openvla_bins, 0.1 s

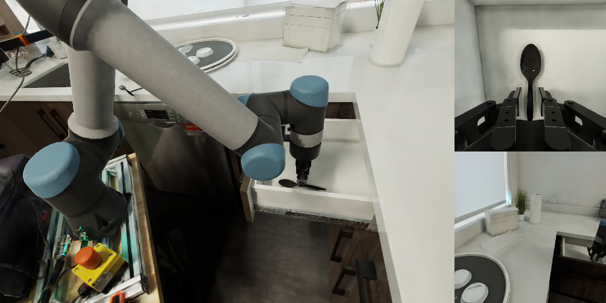R 218 78 651, 17 72 67, 28 -69 67, 23. Camera 420, -16 -72 -67

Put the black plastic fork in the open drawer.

128 128 128 128 128 128 68
